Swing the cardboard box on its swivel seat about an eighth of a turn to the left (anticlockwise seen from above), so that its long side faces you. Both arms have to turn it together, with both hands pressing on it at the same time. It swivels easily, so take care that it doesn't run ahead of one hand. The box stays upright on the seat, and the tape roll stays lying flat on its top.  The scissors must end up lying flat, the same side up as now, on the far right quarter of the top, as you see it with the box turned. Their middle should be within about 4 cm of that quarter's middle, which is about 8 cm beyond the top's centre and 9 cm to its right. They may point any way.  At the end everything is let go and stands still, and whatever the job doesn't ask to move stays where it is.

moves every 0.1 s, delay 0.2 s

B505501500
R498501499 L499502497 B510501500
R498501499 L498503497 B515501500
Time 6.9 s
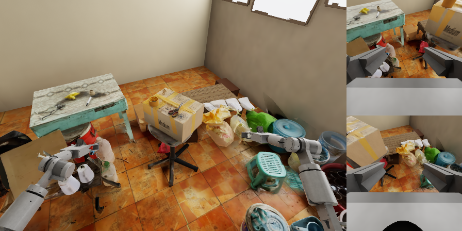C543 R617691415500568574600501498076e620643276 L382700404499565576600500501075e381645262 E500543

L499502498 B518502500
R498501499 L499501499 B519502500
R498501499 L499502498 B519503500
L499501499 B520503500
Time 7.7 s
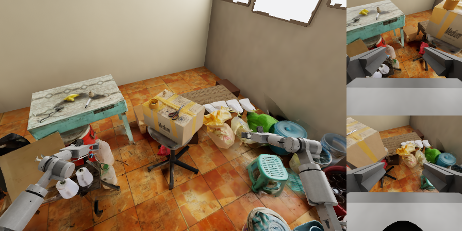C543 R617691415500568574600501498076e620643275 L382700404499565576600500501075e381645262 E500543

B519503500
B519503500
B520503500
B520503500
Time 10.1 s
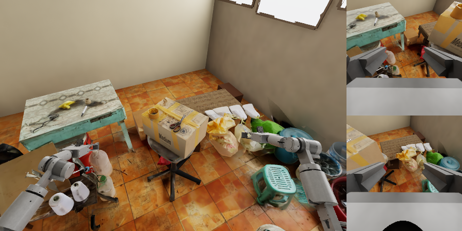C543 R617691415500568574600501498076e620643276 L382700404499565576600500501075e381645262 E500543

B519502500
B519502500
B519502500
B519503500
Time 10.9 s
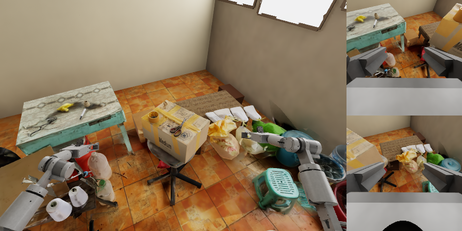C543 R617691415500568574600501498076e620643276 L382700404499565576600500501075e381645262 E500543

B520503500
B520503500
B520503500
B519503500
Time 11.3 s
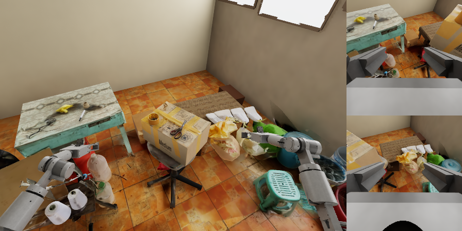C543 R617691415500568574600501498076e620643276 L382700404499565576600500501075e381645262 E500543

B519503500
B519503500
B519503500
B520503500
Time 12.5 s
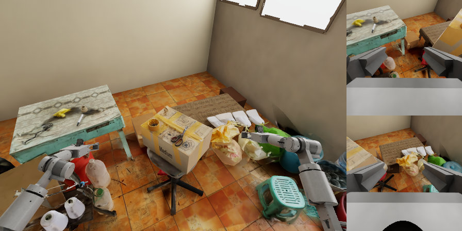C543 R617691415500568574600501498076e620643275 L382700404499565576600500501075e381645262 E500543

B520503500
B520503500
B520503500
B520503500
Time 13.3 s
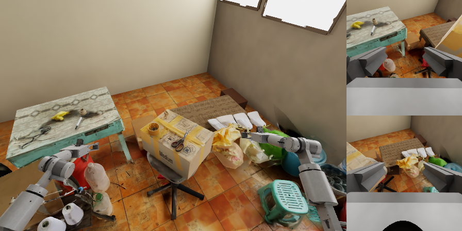C543 R617691415500568574600501498076e620643275 L382700404499565576600500501075e381645262 E500543

B519503500
B519503500
B520503500
B520503500
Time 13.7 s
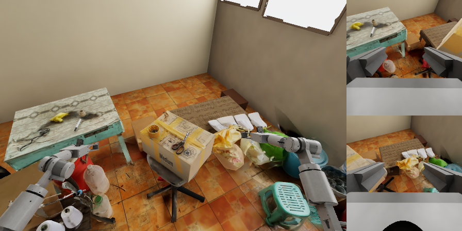C543 R617691415500568574600501498076e620643276 L382700404499565576600500501075e381645262 E500543

B520503500
B520502500
B520502500
B520503500
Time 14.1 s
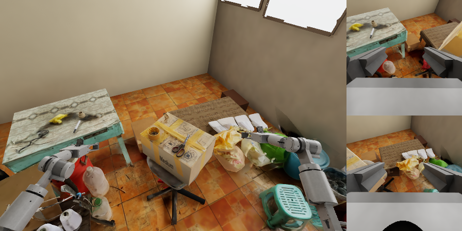C543 R617691415500568574600501498076e620643276 L382700404499565576600500501075e381645262 E500543

B519503500
B519503500
B519503500
B520503500
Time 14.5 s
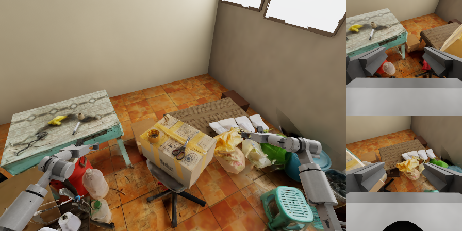C543 R617691415500568574600501498076e620643276 L382700404499565576600500501075e381645262 E500543

B520503500
B520503500
B520503500
B520503500
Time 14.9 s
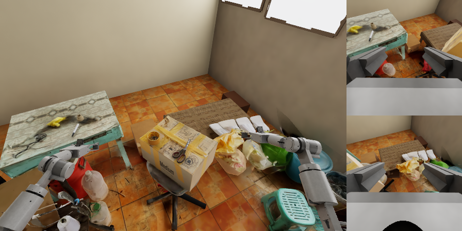C543 R617691415500568574600501498076e620643276 L382700404499565576600500501075e381645262 E500543

B519503500
B519503500
B519502500
B520502500
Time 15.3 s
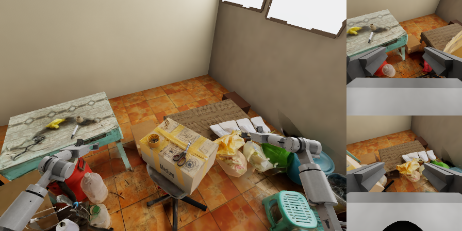C543 R617691415500568574600501498076e620643276 L382700404499565576600500501075e381645262 E500543

B520502500
B520503500
B520503500
B520503500
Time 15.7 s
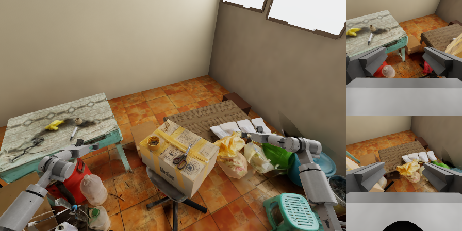C543 R617691415500568574600501498076e620643276 L382700404499565576600500501075e381645262 E500543

B519503500
B519503500
B519503500
B520503500
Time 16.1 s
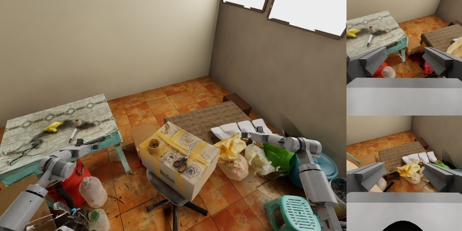C543 R617691415500568574600501498076e620643276 L382700404499565576600500501075e381645262 E500543

B520503500
B520503500
B520503500
B520503500
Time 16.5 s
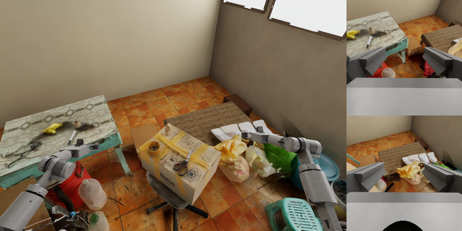C543 R617691415500568574600501498076e620643276 L382700404499565576600500501075e381645262 E500543

B519503500
B519503500
B519503500
B520503500
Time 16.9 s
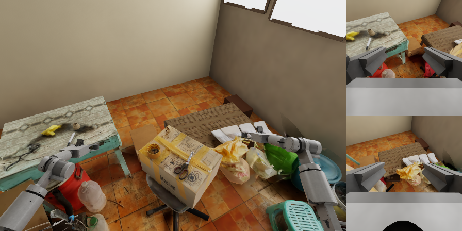C543 R617691415500568574600501498076e620643276 L382700404499565576600500501075e381645262 E500543

B520502500
B520502500
B520502500
B520503500
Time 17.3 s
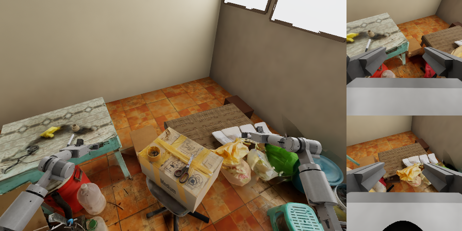C543 R617691415500568574600501498076e620643276 L382700404499565576600500501075e381645262 E500543

B520503500
B519503500
B519503499
B519503500
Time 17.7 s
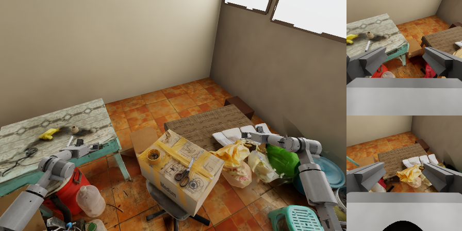C543 R617691415500568574600501498076e620643275 L382700404499565576600500501075e381645262 E500543

B519503500
B520503500
B520503500
B520503500
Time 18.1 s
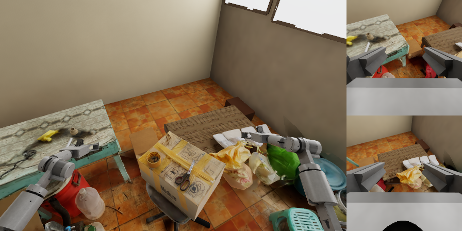C543 R617691415500568574600501498076e620643276 L382700404499565576600500501075e381645262 E500543

B520503500
B520503500
B520503500
B515502500
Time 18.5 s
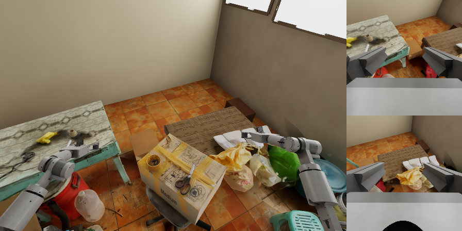C543 R617691415500568574600501498076e620643276 L382700404499565576600500501075e381645262 E500543

B509502500
hold
hold
hold
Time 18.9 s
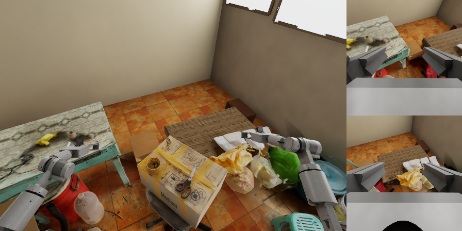C543 R617691415500568574600501498076e620643275 L382700404499565576600500501075e381645262 E500543

hold
R496503498499500501500e498500501
R481510494496501503500e492500503
R462519489492502507500e484500506
R445525482489502509500e476500508
R431527475486503510500e469499509
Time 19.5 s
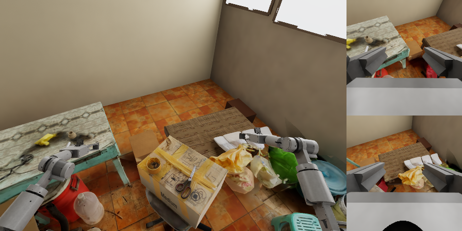C543 R612694413499571571600506496076e617643276 L382700404499565576600500501075e381645262 E500543

R420527468484504510500e463497510
R416522461483505509500e460495511
R414517455482506507500e457492510
R417509451482507505500e455489511
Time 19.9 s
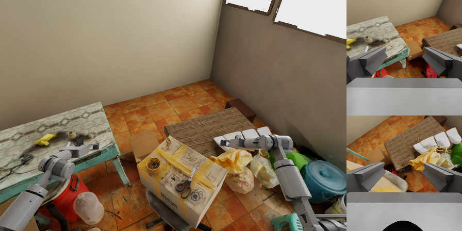C543 R581706401491584554597519487076e604642280 L382700404499565576600500501075e381645262 E500543

R424502448482508502500e456487510
R433494449484508499500e457485508
R444487451487508496500e459484505
R452483454490509494500e462484503
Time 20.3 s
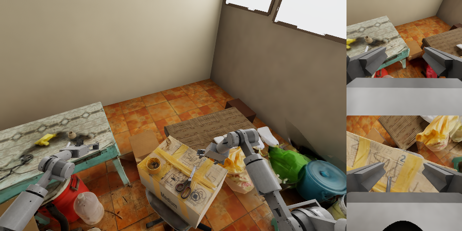C543 R548710380491595531593519469076e586638284 L382700404499565576600500501075e381645262 E500543

R462481459493508493500e467485501
R473480467495508494500e473486499
R480481474497507495500e478488498
R487485481499504495500e484491498
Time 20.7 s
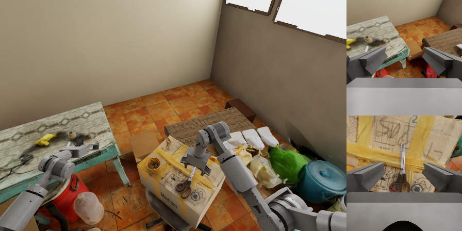C543 R529703361502598517588506454076e571631286 L382700404499565576600500501075e381645262 E500543

R493492489500502497500e491495499
R497497496e497498500
hold
hold
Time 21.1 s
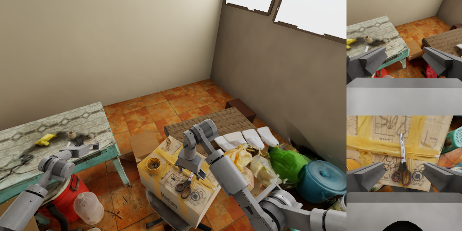C543 R524698354508598515586501449076e564628285 L382700404499565576600500501075e381645262 E500543

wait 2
R499513502500501500500e500500502
R497541506500503499500e502500504
R497561505500505500500e503500505
R498550501500503501500e503501503
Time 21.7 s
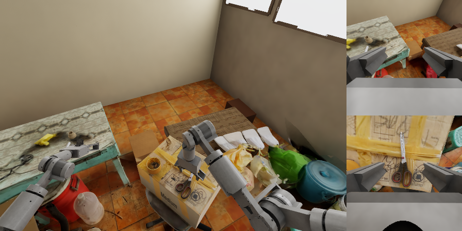C543 R524702355509598515585500447076e565628286 L382700404499565576600500501075e381645262 E500543

R499521500e501500501
R500504499
hold
hold
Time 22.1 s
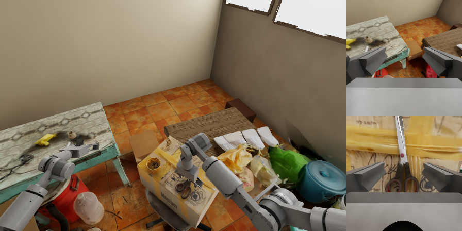C543 R524719355510598514583500444076e566628287 L382700404499565576600500501075e381645262 E500543

hold
R500500501500500500495
R500500500500500500495
R500500500500500500491
R500500500500500500491
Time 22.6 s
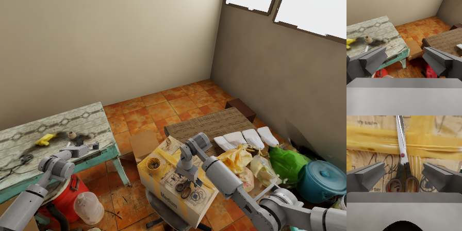C543 R524719355510598514583500444073e565628287 L382700404499565576600500501075e381645262 E500543

R500500500500500500491
R500500500500500500491
R500500500500500500491
R500500500500500500491
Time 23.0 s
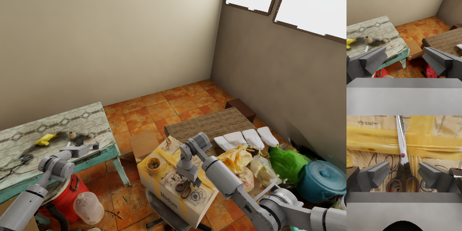C543 R524719355510598515583500444060e565628287 L382700404499565576600500501075e381645262 E500543

R500500500500500500491
R500500500500500500491
R500500500500500500491
R500500500500500500491
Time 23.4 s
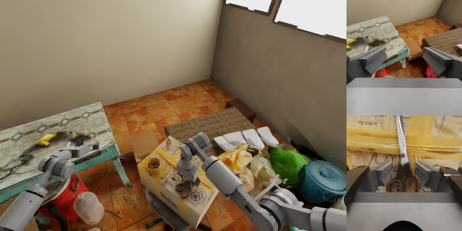C543 R524719355510598515583500444046e565628287 L382700404499565576600500501075e381645262 E500543

R500500500500500500491
R500500500500500500491
R500500500500500500491
R500500500500500500491
